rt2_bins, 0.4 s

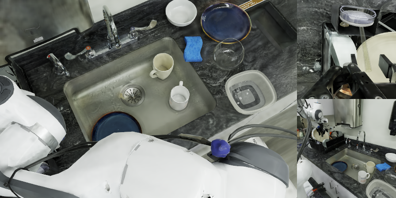R 471 448 241, 6 28 -96, -14 95 27, 43. Camera 154 196 999, 34 -17 -92, -45 -89 0

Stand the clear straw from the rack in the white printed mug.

0 128 128 128 128 128 128 145
